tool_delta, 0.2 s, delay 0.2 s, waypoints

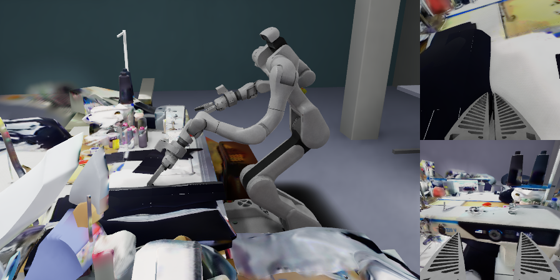R -70 610 2141, -92 36 -17, -18 0 98, 119. L -290 827 1658, -62 75 -24, -8 24 97, 8. Base. Camera 847, 0 34 94, 100 0 0

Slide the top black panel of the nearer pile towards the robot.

R500500501500500500500 L505505496493499494492 B500500500
